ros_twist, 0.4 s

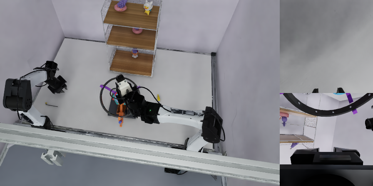R 193 -4 344, 81 58 -11, -59 79 -14, 31. L 285 385 58, 23 -16 -96, 76 -58 28, 20. Camera -390 -180 1202, 53 7 -84, 15 -99 1

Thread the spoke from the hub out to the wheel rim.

right_twist: {linear: {x: 0.001, y: -0.001, z: 0.000}, angular: {x: 0.00, y: 0.00, z: -0.01}}
right_gripper: {position: 0.031}
left_twist: {linear: {x: -0.080, y: 0.055, z: 0.017}, angular: {x: 0.08, y: 0.30, z: 0.61}}
left_gripper: {position: 0.020}
